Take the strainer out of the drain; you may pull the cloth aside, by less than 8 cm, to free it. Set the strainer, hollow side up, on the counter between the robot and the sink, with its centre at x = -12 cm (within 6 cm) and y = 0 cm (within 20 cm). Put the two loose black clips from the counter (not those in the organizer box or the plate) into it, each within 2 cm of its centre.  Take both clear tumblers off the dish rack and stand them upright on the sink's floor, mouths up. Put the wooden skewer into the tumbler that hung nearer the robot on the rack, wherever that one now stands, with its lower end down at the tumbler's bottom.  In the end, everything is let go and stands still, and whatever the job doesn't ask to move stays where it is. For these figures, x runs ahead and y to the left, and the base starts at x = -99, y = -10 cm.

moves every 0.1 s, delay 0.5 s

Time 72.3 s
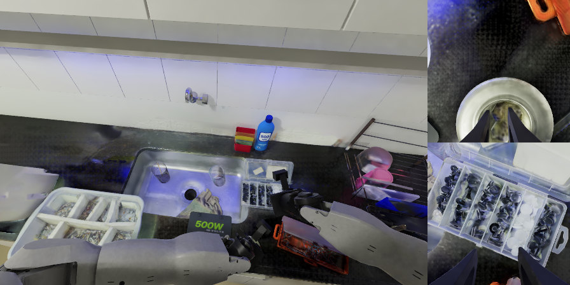C553 R556685325487588545596500527039e645618231 L530701289527593525568500426017e410628258 E500554

R514476540497463495500e514447555 L435497501498503504500e448460495
R520479551497459493500e509442564 L429501503499504504500
R524478561496453492500e504437573 L425502504499504504500e447457481
R528480569495449491500e498434579 L423503500498504505500e449455476
R532482576494445489500e490433585 L421503497497504505500e451454471
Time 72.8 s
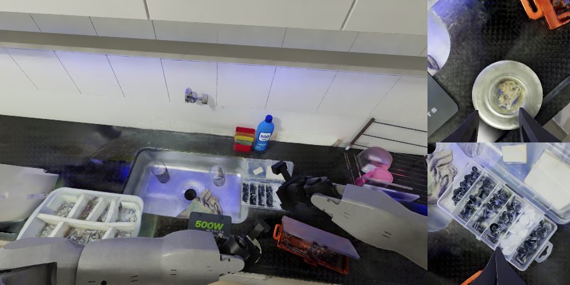C553 R556675327477590537584500554000e651608240 L524690287528593523566499425039e403623257 E500554

R537486582494444488500e482437588 L424506499498504504500e457457469
R541490588493442487500e474442591 L427508501499503503500e462461468
R541491585493444486500e470450587 L437512499e471470470
R544493581493447485500e467456581 L448515498
R544492569494455484500e471462569 L467513499
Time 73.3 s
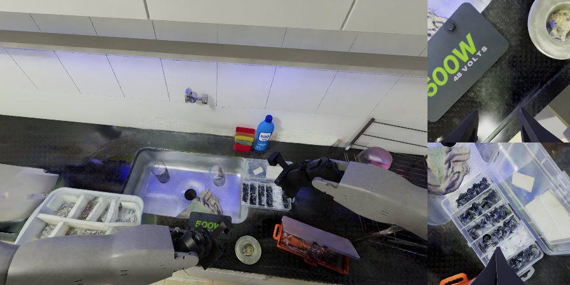C553 R555673335468590529566499575000e652598251 L495690287525595518561499421039e382605252 E500554

R543491557494463484500e475469556 L484509498
R537490544495472486500e480475543 L496503499
R528490533497482489500e486482530 Le500504495
R515491522499491494500e492490517 Le500505495
R502495510 L501503497
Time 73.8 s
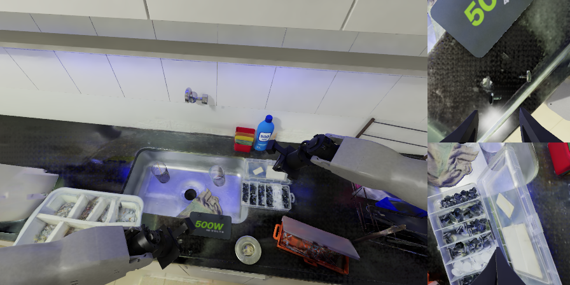C553 R556673350460590518539499592000e649591265 L466694287521596517558501419039e368590240 E500554

R496502499 L500504496
R497506495 L500502498
R497504497
R498502499
hold
